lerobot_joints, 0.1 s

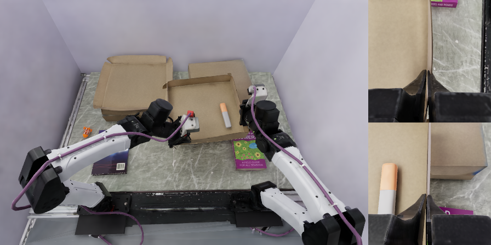R joints 14 54 40 -10 8 1, 320 -250 214, 92 8 -39, 10 -99 4, 2. L joints -48 80 60 -19 30 24, 200 -31 193, 7 -84 -54, -100 -7 -3, 2. Camera -122 7 858, 51 -3 -86, -2 -100 2
{"right_j1.pos": 14.0, "right_j2.pos": 53.7, "right_j3.pos": 40.3, "right_j4.pos": -10.3, "right_j5.pos": 8.5, "right_j6.pos": 1.2, "right_grip.pos": 2, "left_j1.pos": -48.5, "left_j2.pos": 80.2, "left_j3.pos": 60.3, "left_j4.pos": -19.0, "left_j5.pos": 30.0, "left_j6.pos": 23.6, "left_grip.pos": 2}

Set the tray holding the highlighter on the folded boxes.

{"right_j1.pos": 6.0, "right_j2.pos": 59.2, "right_j3.pos": 42.3, "right_j4.pos": -1.3, "right_j5.pos": -2.3, "right_j6.pos": -1.8, "right_grip.pos": 0, "left_j1.pos": -47.6, "left_j2.pos": 86.7, "left_j3.pos": 68.5, "left_j4.pos": -18.7, "left_j5.pos": 30.6, "left_j6.pos": 25.4, "left_grip.pos": 0}
